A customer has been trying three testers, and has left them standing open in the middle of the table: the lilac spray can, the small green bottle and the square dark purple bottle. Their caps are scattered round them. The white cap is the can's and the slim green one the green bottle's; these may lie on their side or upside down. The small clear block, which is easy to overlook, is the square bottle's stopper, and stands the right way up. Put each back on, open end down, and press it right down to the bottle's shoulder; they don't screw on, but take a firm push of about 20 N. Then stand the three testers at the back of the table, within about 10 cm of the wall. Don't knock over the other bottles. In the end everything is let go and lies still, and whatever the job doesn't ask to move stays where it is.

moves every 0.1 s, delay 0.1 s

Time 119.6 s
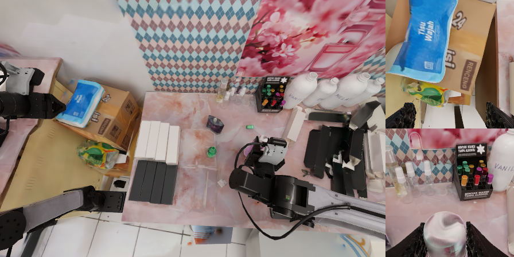C568 R556631293521528594598495480035 L390606310501589545600501495059

R502490500503500504490
R502489500504500504490
R501490500504500504490
R501493501503501502490
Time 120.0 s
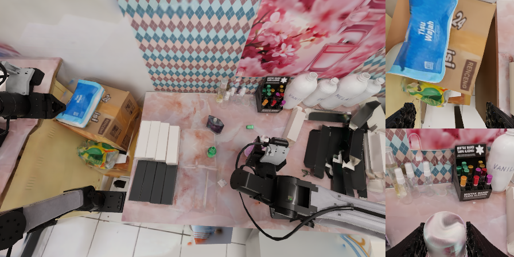C568 R557629292520527594598498480035 L390606310501589545600501495059

R500496501
R499497501
R499497501
R499498501
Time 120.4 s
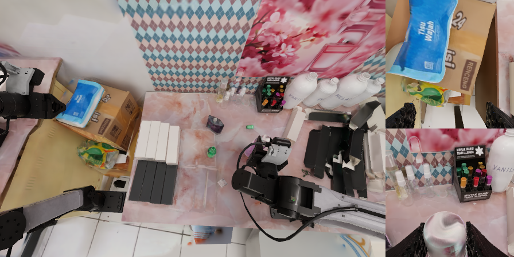C568 R557629292520526594598498480035 L390606310501589545600501495059

R499498501
hold
hold
hold
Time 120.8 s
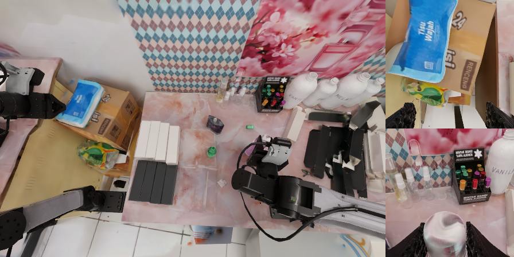C568 R557628293521525595598498479035 L390606310501589545600501495059

hold
hold
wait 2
R490490509499495500490
R481478518499491499490
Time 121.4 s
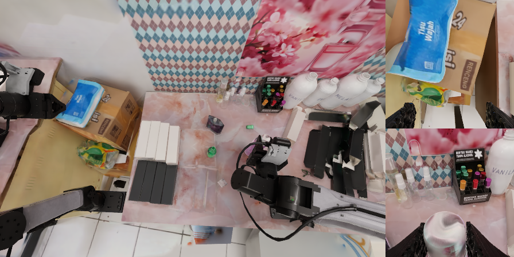C568 R556628293520525595598497480035 L390606310501589545600501495059

R473466534500487500490
R470457547501484502490
R467459549501482503490
R463463545501480503490
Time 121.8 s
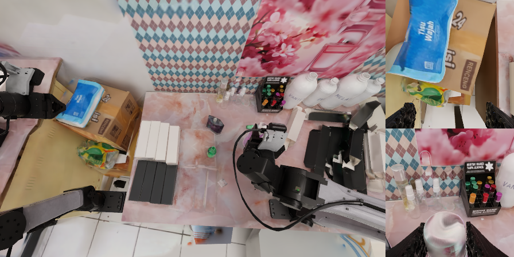C568 R552619305515525596599496485035 L390606310501589545600501495059

R462471538501479502490
R458480536500478501490
R458483535500478502490
R457482534501478503490
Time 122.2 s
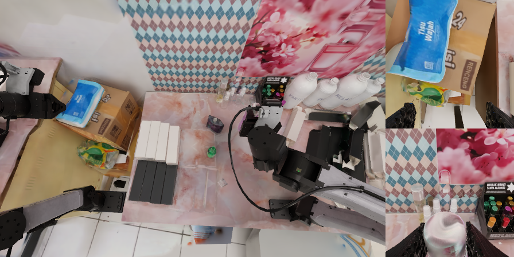C568 R544613317504526597600495497035 L390606310501589545600501495059

R454482533502477504490
R452483533503476505490
R451484531503476505490
R448485529504476505490
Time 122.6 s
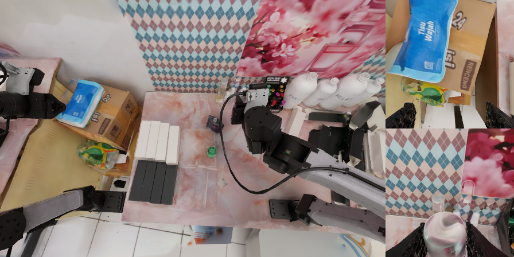C568 R535612327491528596599495511035 L390606310501589545600501495059

R446485527504475505490
R447485525504475506490
R447488523505475506490
R446489522505476506490
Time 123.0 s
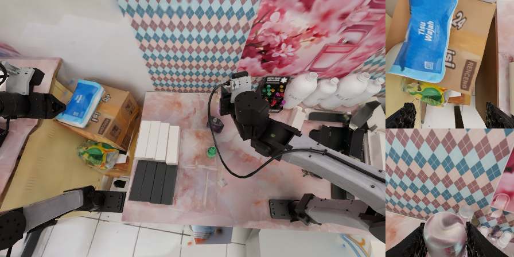C568 R523614336477529593596495526035 L390606310501589545600501495059

R446490520505476506490
R445491518505476506490
R446491516505476506490
R447490515506477507490
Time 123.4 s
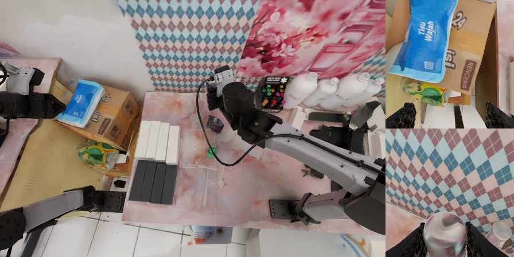C568 R510618342463531588591495540035 L390606310501589545600501495059

R446492514506478507490
R447494513506478507490
R448494512505479506490
R447494510505480506490
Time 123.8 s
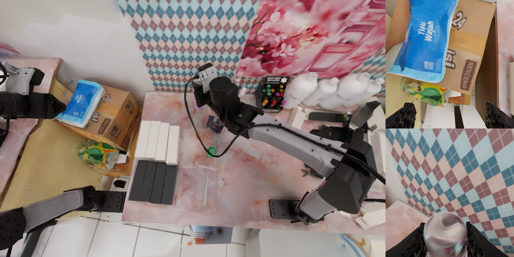C568 R497623348452531582585496552035 L390606310501589545600501495059

R447494508505480506490
R447496505505480506490
R446500503504480505490
R445502501504481504490
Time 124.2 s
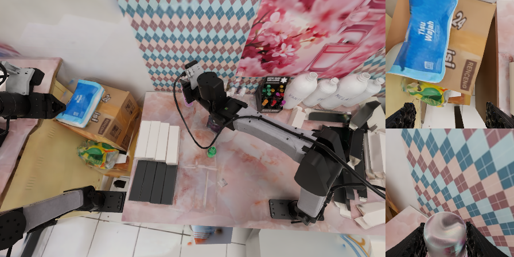C568 R485626354444530577580497559035 L390606310501589545600501495059

R444503498503481504490
R443505495503481503490
R446505493502482503490
R451506493502483503490
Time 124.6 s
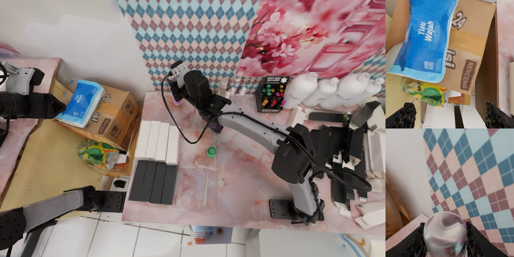C568 R471629356437527573575497566035 L390606310501589545600501495059

R463503492501485502490
R469503492502486502490
R472501492502487503490
R473500492503488504490
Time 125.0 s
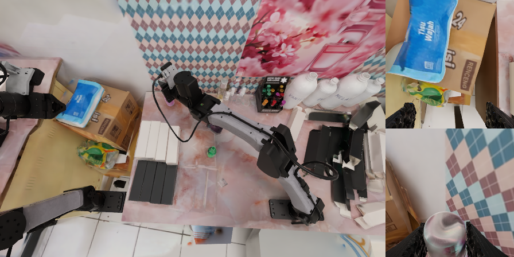C568 R464632357433527569572497570035 L390606310501589545600501495059

R476500491502489503490
R480502490502489503490
R482501490503490504490
R484499491503490504490
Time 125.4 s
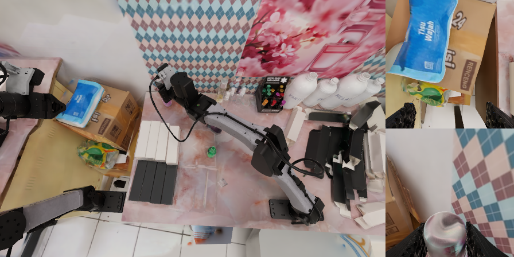C568 R461634357433527569571498571035 L390606310501589545600501495059

R485500492503490504490
R486502491503490504490
R486502491503490504490
R486503491503490504490
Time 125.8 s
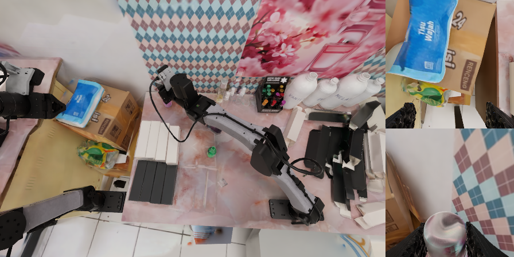C568 R461636357433528568571498571035 L390606310501589545600501495059

R486503491503490504490
R486503491503490504490
R486504491502490503490
R486504490502490503490
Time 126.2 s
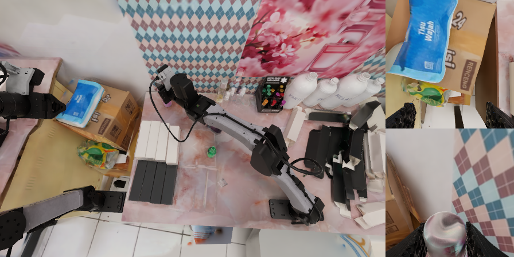C568 R461635358433527569571498571035 L390606310501589545600501495059

R486504490502490503490
R487503490502490503490
R488502491502491503490
R490502492502492503490
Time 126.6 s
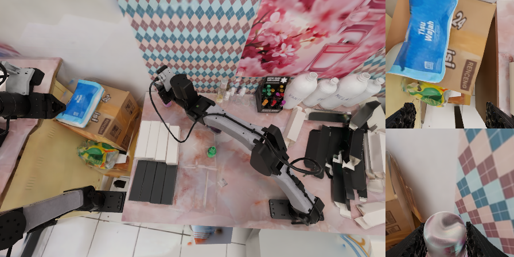C568 R459636357430526566568498573035 L390606310501589545600501495059

R492502494501494502490
R495502496500496501490
R497502498
R499502499
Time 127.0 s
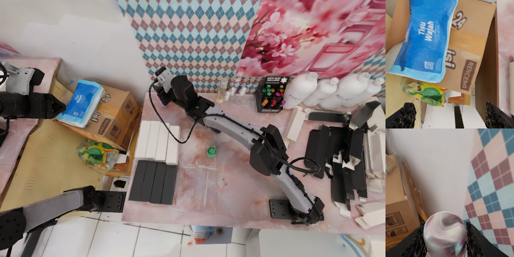C568 R457636355426523563564498577035 L390606310501589545600501495059

R500502500
R501502500
R501502501
R501502500
R501502500
R501502500
R501502500
R501502500
R501502500
R501502500499501499526
R501502500499501499526
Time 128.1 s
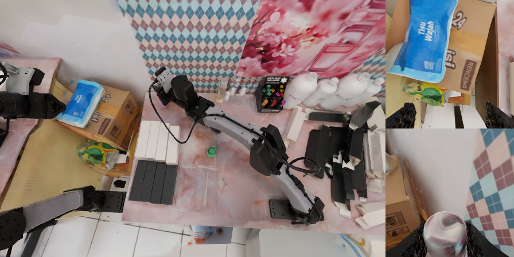C568 R457636355425523563564498577036 L390606310501589545600501495059

R501502500499501499523
hold
hold
R501499502
